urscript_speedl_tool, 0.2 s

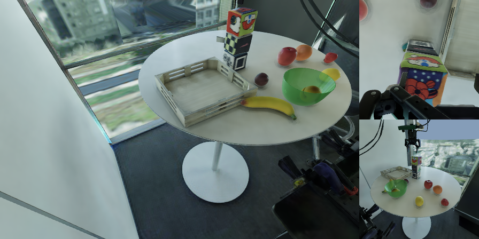R 228 174 704, -1 100 -3, -81 -2 -59, 88. Camera 449, -5 73 68, 100 7 0

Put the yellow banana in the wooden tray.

speedl(in_tool([0.109, 0.052, 0.040, 0.00, 0.00, -0.37]), a=5)
rq_move(63)
